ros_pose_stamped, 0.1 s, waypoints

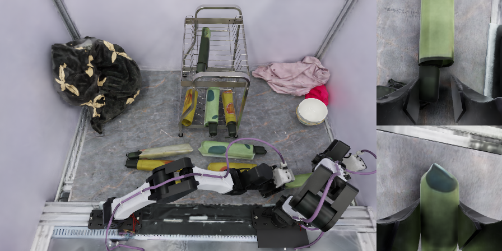R 156 -521 18, 10 -61 -79, -99 -17 0, 41. L 126 -316 19, 14 -87 -47, -99 -16 0, 40. Camera -158 12 962, 51 2 -86, 0 -100 -2
right_pose: {position: {x: 0.1564, y: -0.5206, z: 0.0180}, orientation: {x: 0.723, y: -0.609, z: 0.248, w: 0.212}}
right_gripper: {position: 0.0405}
left_pose: {position: {x: 0.1255, y: -0.3163, z: 0.0188}, orientation: {x: 0.654, y: -0.555, z: 0.392, w: 0.333}}
left_gripper: {position: 0.0404}

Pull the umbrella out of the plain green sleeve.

right_pose: {position: {x: 0.1504, y: -0.5162, z: 0.0116}, orientation: {x: 0.726, y: -0.611, z: 0.232, w: 0.214}}
right_gripper: {position: 0.0000}
left_pose: {position: {x: 0.1231, y: -0.3028, z: -0.0093}, orientation: {x: 0.671, y: -0.569, z: 0.362, w: 0.308}}
left_gripper: {position: 0.0095}
